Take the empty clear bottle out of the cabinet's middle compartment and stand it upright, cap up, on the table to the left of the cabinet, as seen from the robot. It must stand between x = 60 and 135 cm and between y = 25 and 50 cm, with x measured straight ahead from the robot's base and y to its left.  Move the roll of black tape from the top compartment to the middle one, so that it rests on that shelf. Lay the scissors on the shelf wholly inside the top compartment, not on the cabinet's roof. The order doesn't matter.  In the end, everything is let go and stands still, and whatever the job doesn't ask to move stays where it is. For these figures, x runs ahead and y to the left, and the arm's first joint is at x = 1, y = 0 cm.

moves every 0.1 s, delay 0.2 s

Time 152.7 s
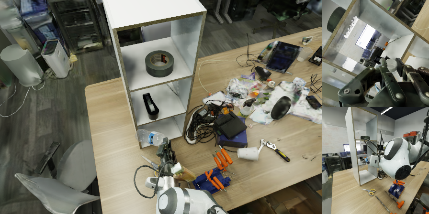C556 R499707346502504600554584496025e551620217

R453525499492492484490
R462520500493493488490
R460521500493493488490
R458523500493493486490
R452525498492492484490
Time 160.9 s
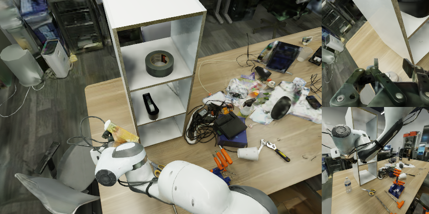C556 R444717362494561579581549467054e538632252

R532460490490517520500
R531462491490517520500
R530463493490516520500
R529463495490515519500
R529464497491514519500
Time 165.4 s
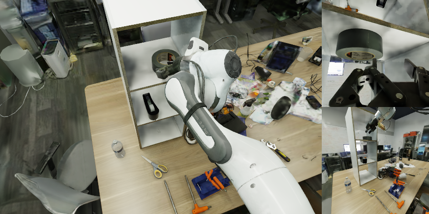C556 R495644395450562561423500436059e554624242

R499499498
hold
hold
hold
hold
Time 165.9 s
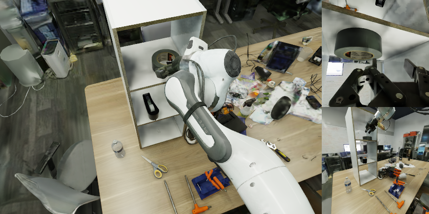C556 R495644396449561560423499436059e554625243

R498502508
R495504517501501499500
R491508530
R488512542501503499500
R487511543500503499500
R484516542501503500500
R482519539
R484521531
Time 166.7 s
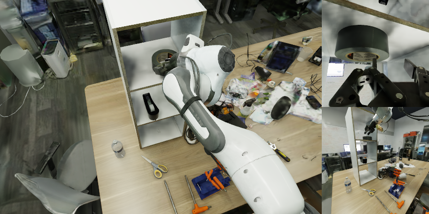C556 R493647404450562560423499437059e553628251

R486520525502503499500
R490514518503503499500
R492508512503502499500
R495503508503502499460
R496502506502502498460
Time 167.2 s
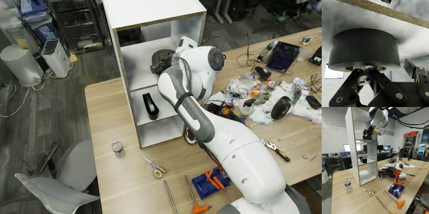C556 R489655412450562560422498437059e552633259

R496502506502502498460
R496503505502502498460
R496504505502502498465
R496504505502502498466
R496504505501501499466
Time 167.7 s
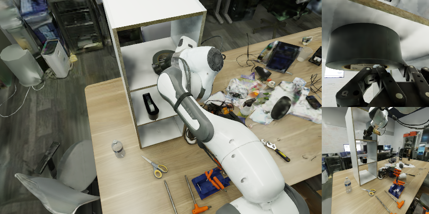C556 R489655412450562561422498437034e551634260

R497504504
R499504503
R500504502
R501504502
R501500500
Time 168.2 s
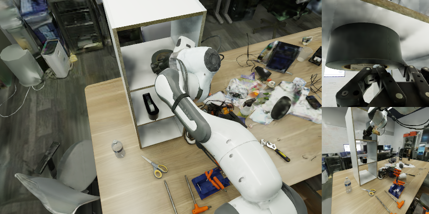C556 R488655413451561562421499438034e551634260

R502495499
R503487495
R504478492
R504475491
R505472490
R504473490
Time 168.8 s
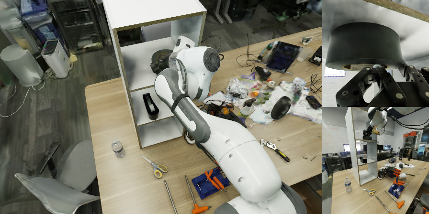C556 R488654413451562562421500439034e551634260

R503476490
R503479490
R503480490
R503483491
R503487492
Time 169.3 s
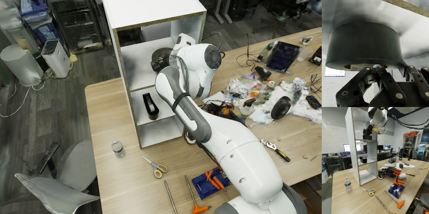C556 R488652413451562562421500438034e551634260

R502494495
R501500497
R501504500
R501505501
R501504501
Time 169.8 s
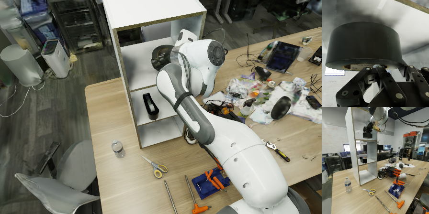C556 R489647410451561562421500438034e551633258

R500503501
hold
hold
hold
hold
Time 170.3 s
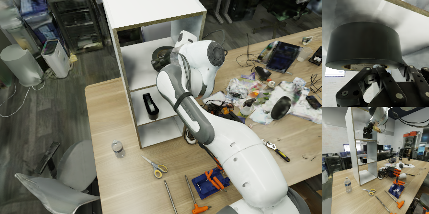C556 R489648410451562561421499438034e551633258

hold
R499498500
R499498500
R502497490
R506496479
R511495465
R515494453
R518494445501498498490
R516497453501499498490
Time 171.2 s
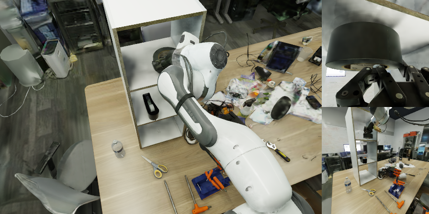C556 R490647408451561562421498439034e552631256

R517499452501499498490
R518502452
R519502449502499498490
R516502460502499498490
R518504458502499498490
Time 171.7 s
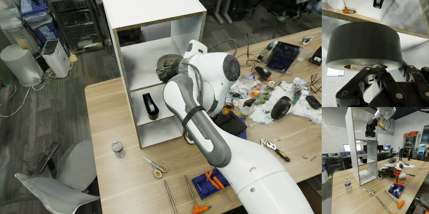C556 R495645392450561561422497438034e554623238

R519507457
R518508461
R520514460502499498490
R521518459
R518516468
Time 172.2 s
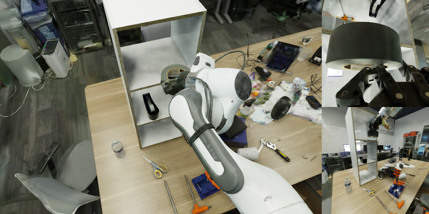C556 R499646378449562560423498437034e556620224

R516522471502499499490
R514528473
R511524480
R509529484502498500490
R508533487
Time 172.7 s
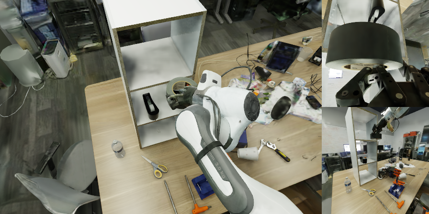C556 R504655367449562560423499436034e557619213

R506531490
R505536494
R504538497
R503540500502498500490
R502529502502498499490
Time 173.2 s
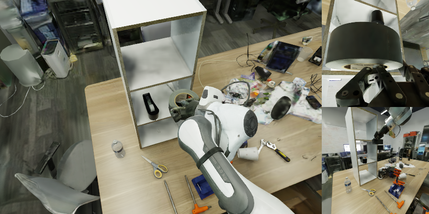C556 R506668364449562559424498436034e558619211

R501531506502498499490
R499533509502498499490
R499540511502498500490
R499531510
R498533513
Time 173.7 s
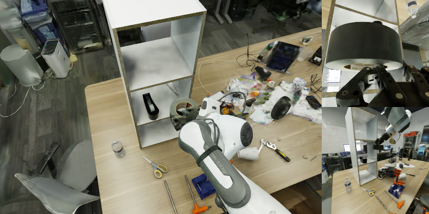C556 R508682363448562559424498435034e558619213

R497533516503498499490
R496533517503498499490
R495537522502498499490
R494537528
R493529529
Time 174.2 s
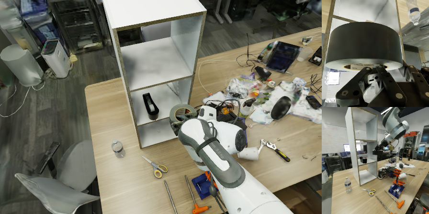C556 R508698365447562558425498434034e557620222

R490526537503499499490
R488525542503499499490
R488519539503499499490
R487518544503499499490
R485517548503499499490
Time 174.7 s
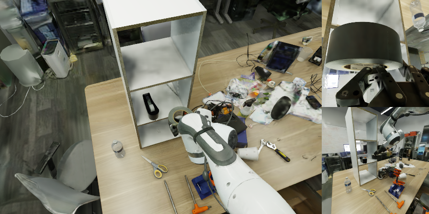C556 R507711372447563557426498433034e554622234

R486512545503499499490
R485510549503500499490
R484509553503500499490
R484507551503500499490
R483508554503500499490
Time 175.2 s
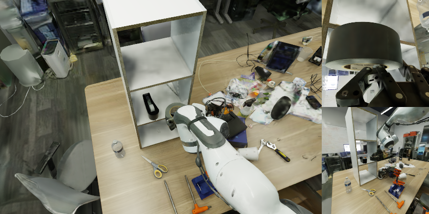C556 R503718383446562557426497433034e551627247

R483509554
R483508551
R485510546
R486510539
R488510533
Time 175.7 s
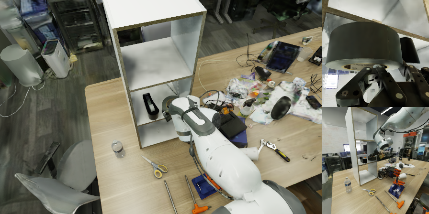C556 R499721398446561558426498433034e548634259

R491507527
R493507521
R494507516
R495507513
R495507512
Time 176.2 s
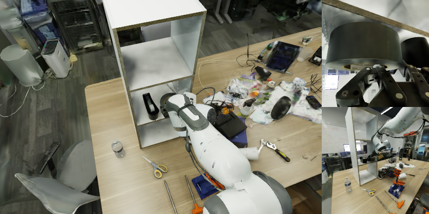C556 R497726405446561558426498433034e546640266

R495505511
R495505510
R495505509
R495503509
R495501509
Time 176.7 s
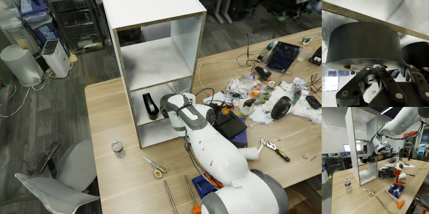C556 R497729406446562557426498433034e546641268

R494500508
R494500508
R494500508
R495500507
R497500506
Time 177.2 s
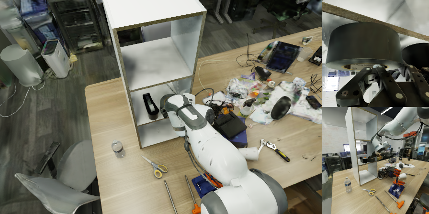C556 R497729407447562558426498433034e545642268

R499500503
hold
hold
hold
hold
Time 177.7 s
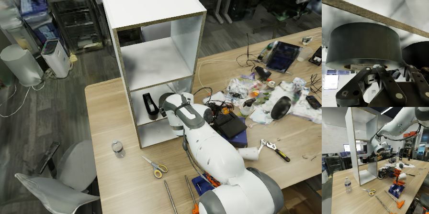C556 R495729409447561559426500433034e544643269

hold
hold
hold
R500500499500499500514
R500500499500499500511
R500500499500499500511
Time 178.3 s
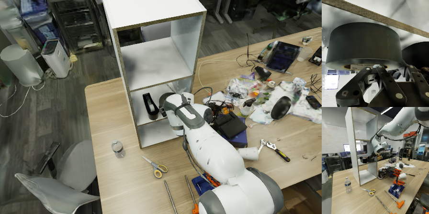C556 R496729409447561559426500433034e544643269

R500501498
R500502497
R500503497
R500503497
R500502497
R500502497
R500502497
R500502497
R501494497
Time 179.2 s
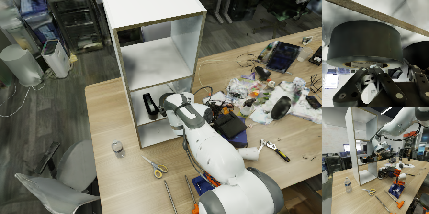C556 R496729409447561559426501433045e544643269

R503486497
R506473489
R508463481
R507465466
R507470454
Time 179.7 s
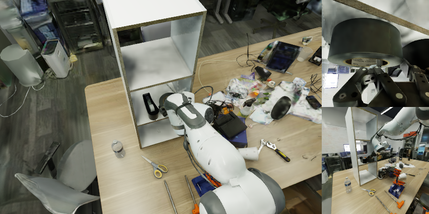C556 R496727409447560559426501432045e545642268

R506478447
R504487442497501500500
R502494440497501500500
R502498447
R502507450498500497500
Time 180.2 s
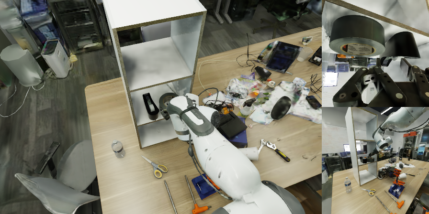C556 R498718396446561558427500432045e548633257

R503514452499500496500
R503515462499500496500
R502522467499500496500
R501528472498500495500
R500531476499500495500
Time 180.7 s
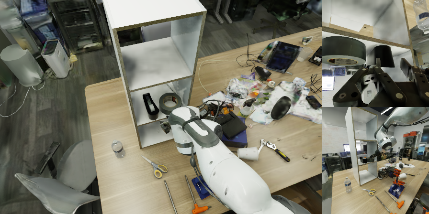C556 R497722381445563555428497431045e549627248

R498536479498500495500
R497540483498500495500
R497544487498500494500
R498536493498501495500
R497539494498500495500
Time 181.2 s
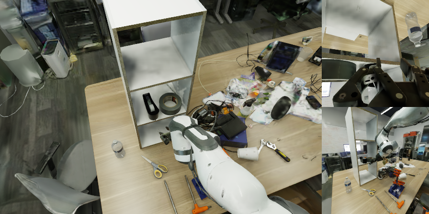C556 R497733371445566552429497429045e549627247

R496541494498500494500
R494545492498500494500
R495537495498501494500
R494539495498500494500
R494540496499500494500
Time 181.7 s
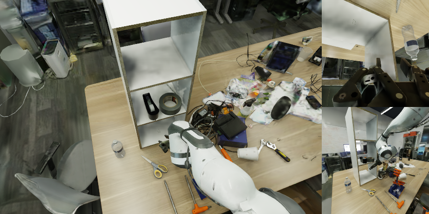C556 R495749365446569548431496428045e546630253

R493544496499500494500
R494537499499501495500
R494540499498501494500
R493542499498501494500
R492546497498500493500
